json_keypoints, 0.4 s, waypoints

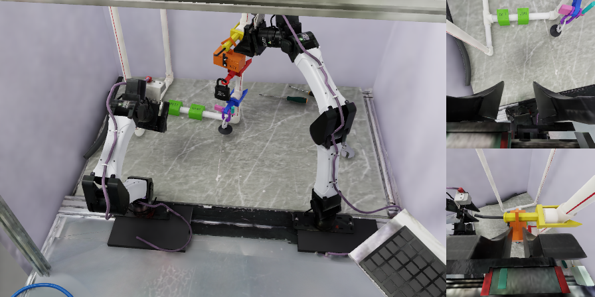R 366 9 445, 40 88 -24, 91 -41 1, 24. L 201 277 232, 70 -16 -69, -23 -97 -1, 69. Camera -740 -45 1165, 67 7 -74, 9 -100 -1
{"right": {"points": [317.6, -97.2, 473.9, 345.7, 17.8, 444.2, 385.7, -0.2, 444.8]}, "left": {"points": [116.4, 296.4, 314.7, 190.8, 233.6, 231.6, 211.2, 320.6, 232.0]}}

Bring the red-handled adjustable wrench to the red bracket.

{"right": {"points": [319.1, -96.0, 469.8, 346.4, 18.5, 438.0, 386.2, 0.7, 437.8]}, "left": {"points": [116.5, 296.6, 314.9, 190.7, 233.7, 231.6, 211.2, 320.6, 232.1]}}
